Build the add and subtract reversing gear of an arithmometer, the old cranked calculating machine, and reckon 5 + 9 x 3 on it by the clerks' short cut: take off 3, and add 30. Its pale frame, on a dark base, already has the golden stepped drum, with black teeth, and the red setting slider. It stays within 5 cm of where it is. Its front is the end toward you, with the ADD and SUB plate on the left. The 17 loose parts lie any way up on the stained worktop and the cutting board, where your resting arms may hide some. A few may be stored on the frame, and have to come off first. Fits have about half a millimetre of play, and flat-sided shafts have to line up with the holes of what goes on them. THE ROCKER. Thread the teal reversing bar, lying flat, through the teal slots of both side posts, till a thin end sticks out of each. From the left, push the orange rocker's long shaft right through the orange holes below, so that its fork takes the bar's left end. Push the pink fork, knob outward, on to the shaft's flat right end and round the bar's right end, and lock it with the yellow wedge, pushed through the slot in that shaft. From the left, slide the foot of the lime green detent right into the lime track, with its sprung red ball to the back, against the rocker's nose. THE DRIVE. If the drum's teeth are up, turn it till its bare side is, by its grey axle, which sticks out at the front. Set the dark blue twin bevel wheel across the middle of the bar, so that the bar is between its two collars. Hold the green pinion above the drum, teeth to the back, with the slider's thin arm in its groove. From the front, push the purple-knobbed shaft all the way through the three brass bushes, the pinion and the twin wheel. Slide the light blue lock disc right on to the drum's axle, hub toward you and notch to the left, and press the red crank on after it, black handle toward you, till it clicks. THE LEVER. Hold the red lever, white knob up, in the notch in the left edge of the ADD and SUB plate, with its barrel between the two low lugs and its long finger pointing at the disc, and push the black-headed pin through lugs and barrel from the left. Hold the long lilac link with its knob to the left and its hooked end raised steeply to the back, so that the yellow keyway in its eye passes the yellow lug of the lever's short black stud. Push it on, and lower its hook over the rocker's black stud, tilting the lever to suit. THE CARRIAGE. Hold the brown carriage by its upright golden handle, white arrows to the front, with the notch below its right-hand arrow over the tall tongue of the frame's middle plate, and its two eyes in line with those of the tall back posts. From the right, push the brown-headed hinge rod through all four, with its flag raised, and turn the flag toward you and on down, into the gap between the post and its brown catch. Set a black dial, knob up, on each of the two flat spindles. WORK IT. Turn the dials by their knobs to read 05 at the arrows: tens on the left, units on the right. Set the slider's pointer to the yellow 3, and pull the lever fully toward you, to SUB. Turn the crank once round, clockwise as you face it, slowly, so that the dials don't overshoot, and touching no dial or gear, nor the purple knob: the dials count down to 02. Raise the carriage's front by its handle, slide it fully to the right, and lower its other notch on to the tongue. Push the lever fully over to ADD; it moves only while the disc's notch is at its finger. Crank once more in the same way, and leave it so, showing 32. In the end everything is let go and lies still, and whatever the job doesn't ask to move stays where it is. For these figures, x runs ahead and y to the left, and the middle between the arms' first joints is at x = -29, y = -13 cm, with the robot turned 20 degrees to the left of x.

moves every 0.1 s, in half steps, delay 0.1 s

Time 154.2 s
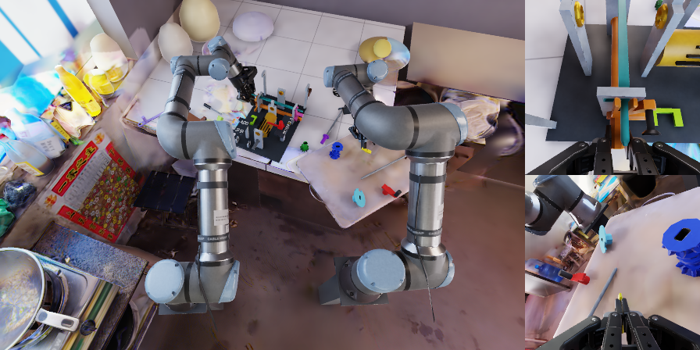C562 R601750412503554416434564539005 L486757482543588481458501409018

R507496501471484520495
R507494501469482523495
R507494501466480523495
R506494502471484520495
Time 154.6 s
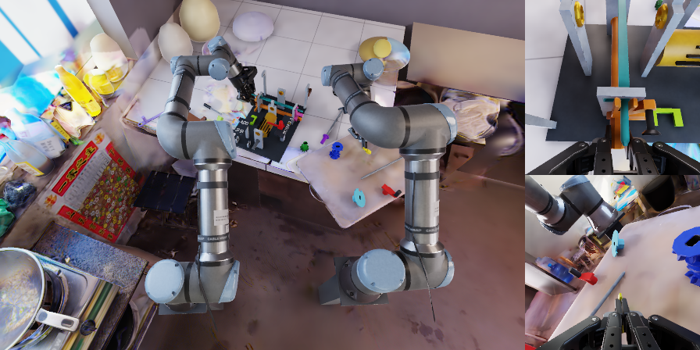C562 R602749412505543410426562525005 L486757482543588481458501409018

R506494502469482523495
R506494502467480525495
R506496502471484520495
R504498501480488514495
